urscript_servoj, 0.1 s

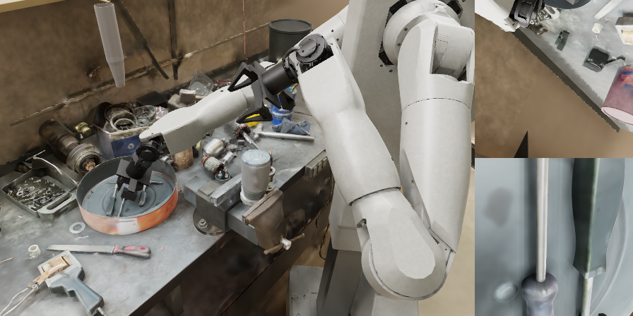R joints -53 5 64 38 45 -33 49, 775 120 57, 51 -4 -86, 85 17 50, 34. L joints 11 57 -11 -154 -60 -4 91, 404 210 431, 79 -3 -61, -30 84 -44, 89. Camera 322 976 833, 9 -80 -59, -99 -11 0
servoj([-0.9292, 0.0938, 1.1205, 0.6692, 0.7856, -0.5821, 0.8535]) # right
rq_move(159) # right
servoj([0.1977, 0.9883, -0.1910, -2.6879, -1.0485, -0.0777, 1.5821]) # left
rq_move(3) # left

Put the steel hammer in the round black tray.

servoj([-0.9365, 0.0279, 1.1449, 0.8175, 0.8132, -0.6567, 0.9535]) # right
rq_move(155) # right
